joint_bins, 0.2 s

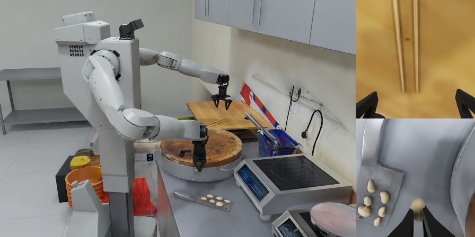R joints -59 -55 89 102 41 38 64, 499 -215 124, 1 0 -100, -4 100 0, 10. L joints 66 64 -82 -62 -16 -42 67, 617 593 201, 0 -3 -100, -76 65 -2, 89. Camera 563 -1684 935, -11 93 -34, 99 12 0

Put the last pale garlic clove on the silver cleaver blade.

132 127 129 117 137 132 114 0 128 128 128 128 128 128 128 255
